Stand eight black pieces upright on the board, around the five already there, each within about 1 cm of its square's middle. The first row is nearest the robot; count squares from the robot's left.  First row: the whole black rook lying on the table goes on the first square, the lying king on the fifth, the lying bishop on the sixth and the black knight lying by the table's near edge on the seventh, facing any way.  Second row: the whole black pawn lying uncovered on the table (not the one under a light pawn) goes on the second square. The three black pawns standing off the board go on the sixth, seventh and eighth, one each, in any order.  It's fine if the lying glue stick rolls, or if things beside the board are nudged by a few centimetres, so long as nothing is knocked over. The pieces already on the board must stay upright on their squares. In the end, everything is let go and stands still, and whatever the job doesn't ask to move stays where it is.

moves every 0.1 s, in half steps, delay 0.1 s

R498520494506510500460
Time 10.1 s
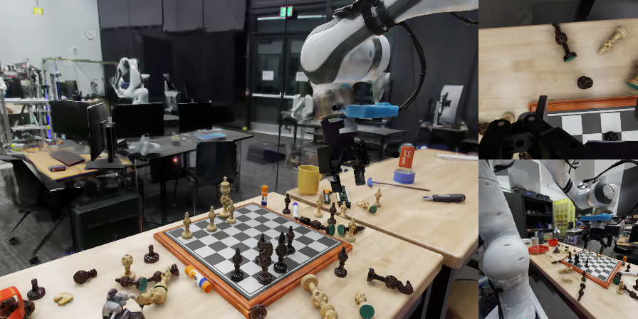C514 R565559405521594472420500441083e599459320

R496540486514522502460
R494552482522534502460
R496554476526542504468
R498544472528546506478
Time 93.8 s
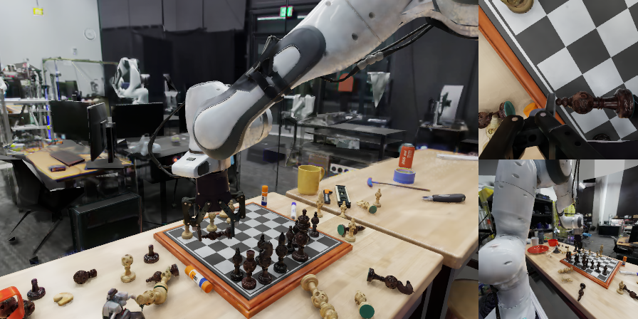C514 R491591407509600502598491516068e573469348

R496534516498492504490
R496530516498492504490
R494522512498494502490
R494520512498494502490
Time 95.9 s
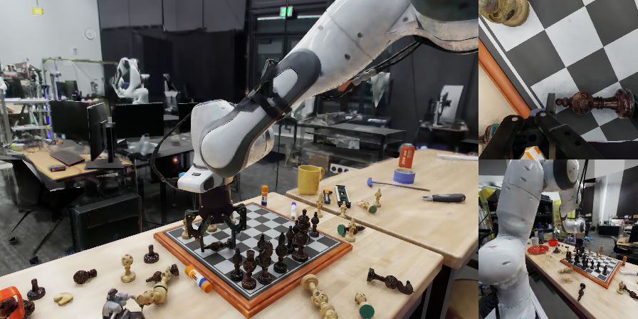C514 R492599411507600502598493520068e572472354

R504498498
R504498498
R504498498
R504498498
R504498498
R504498498
hold
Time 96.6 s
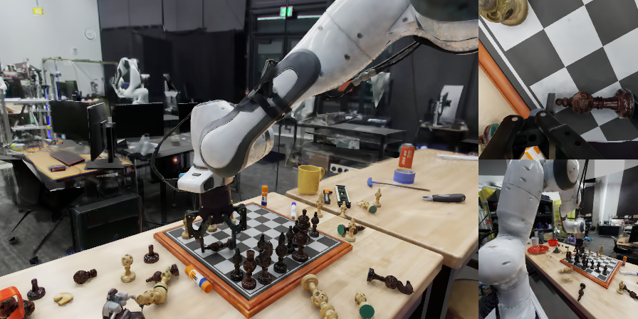C514 R492600411507600501598492520068e572472354

hold
hold
R502500500
R500502500
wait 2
R500502500500502500515
R500504500500502500515
R500502500500502500515
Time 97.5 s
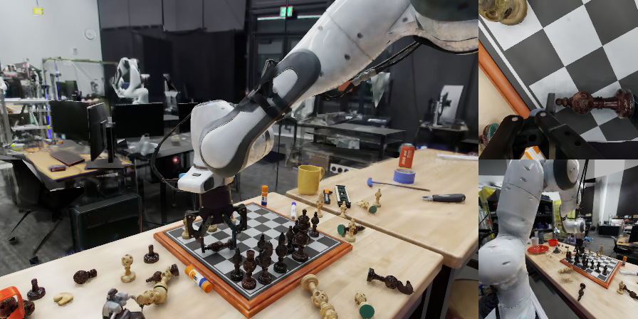C514 R492600411508600501598492520070e572472354

R500502500500502500510
R500490500508514496500
R500478500516528492500
R498470500522538488500
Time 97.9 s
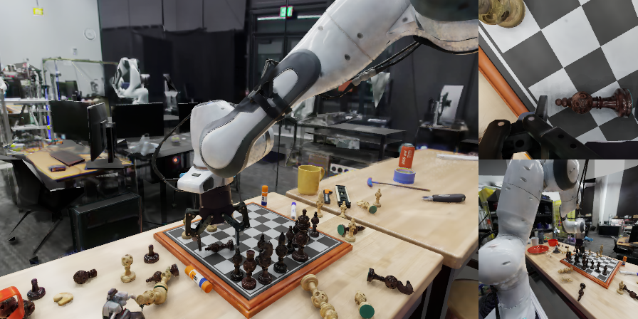C514 R492600411508600502598491516083e572472354

R494464498526542486500
R494464498528544486500
R494468500528546486500
R494472502528546486500
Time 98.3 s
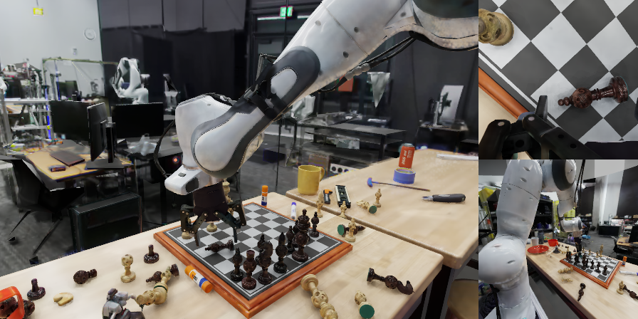C514 R491596410517598511598484494083e570472352

R492476504528546486500
R490482504528546486492
R486488504528546486492
R482496504526546486484
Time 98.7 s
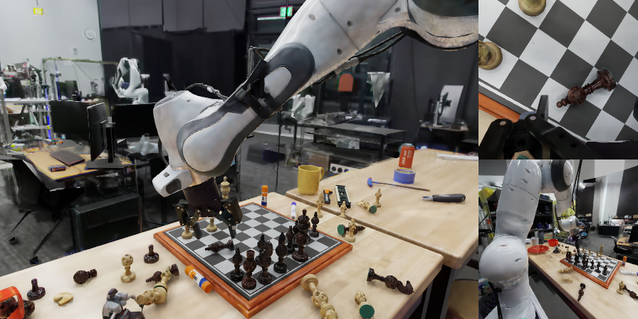C514 R492592410528594520592479468078e566472350

R480502504526548486490
R478506504526548486482
R476508504526546486490
R474510504526546486482
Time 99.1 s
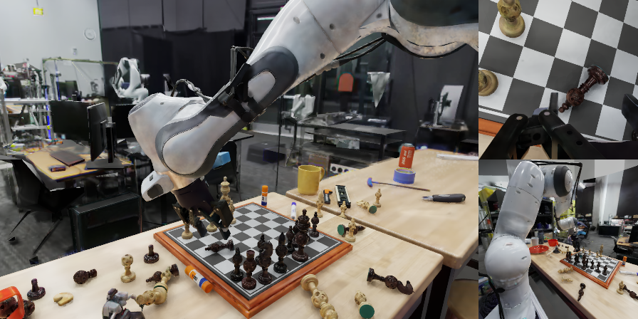C514 R491590410541588524580478444058e561476350

R474512504526546486490
R474514506526546486482
R474516506526546486490
R474518506526546486492
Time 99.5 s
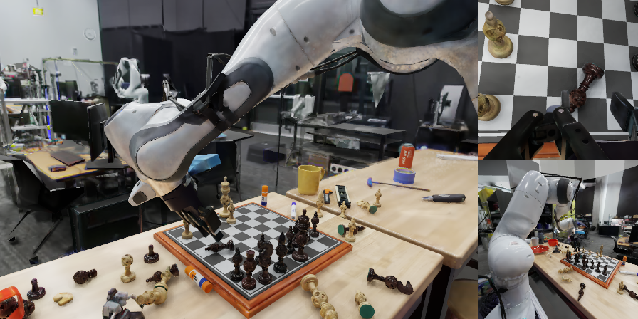C514 R489590409553581524563482424038e553482352

R474520504526546486500
R474522504526546486500
R474526502526546486500
R476530500524544486500
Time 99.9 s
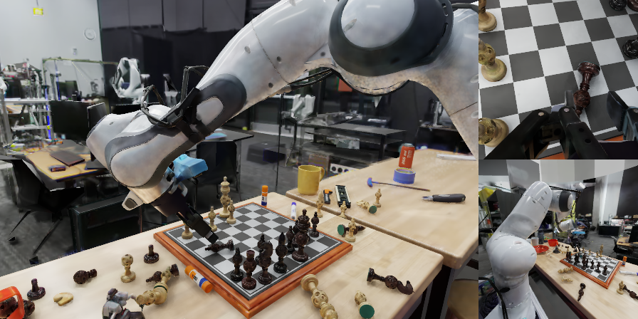C514 R488590410564574521542490410035e545490354

R476532498522540488500
R478532496518534490500
R478532494510522494500
R480532492504514498500
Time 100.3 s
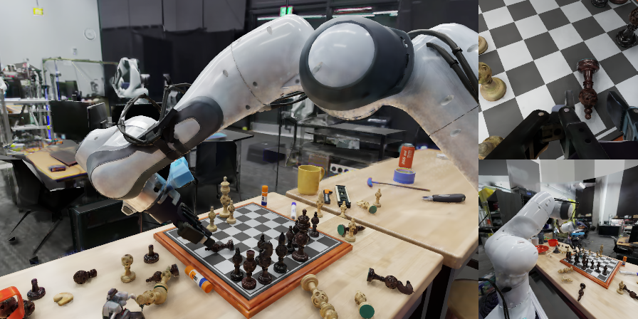C514 R487593411572567517524499403035e538499356

R482528490500508500500
R486520488
R488514488
R490510486
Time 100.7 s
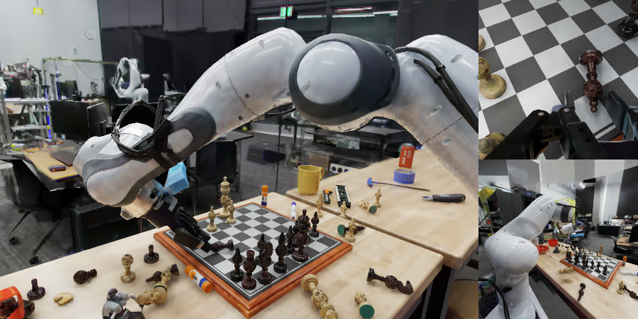C514 R486596411574566516521501402035e536503356

R490510486
R490510486
R492512486
R492510488
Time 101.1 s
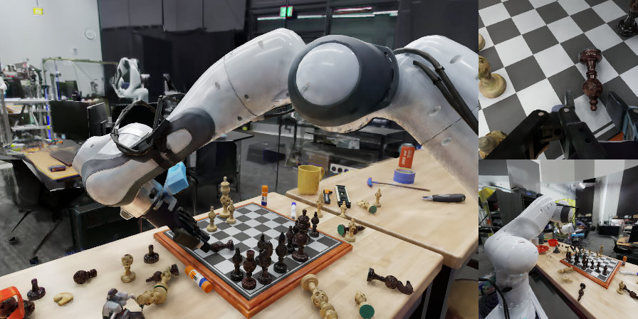C514 R486596411573566516520501402035e535504356

R494508492
R498504496
hold
hold
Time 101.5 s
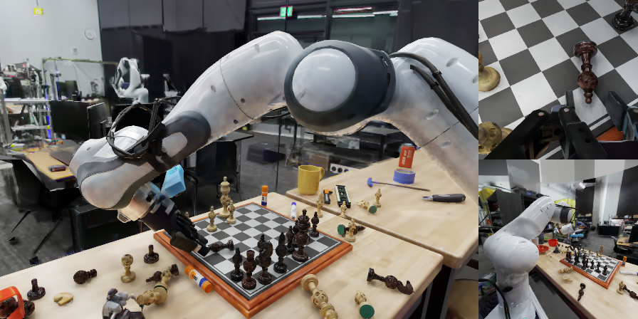C514 R485597409574566515520500402035e534505355

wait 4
R506498500
R510498500
R512498500
R514500500
R514500500
R514500500
R512500498
